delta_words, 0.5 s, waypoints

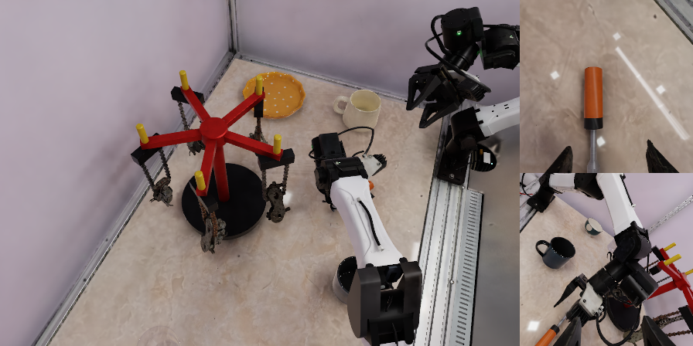R 327 585 531, -61 26 -75, -67 -68 31, 48. L 234 807 472, 48 81 32, 57 -2 -82, 59. Camera 885, 0 83 55, 100 0 0

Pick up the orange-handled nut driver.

R right 0 close 1 L right 3 down 45 away 26 ccw 1 close 1
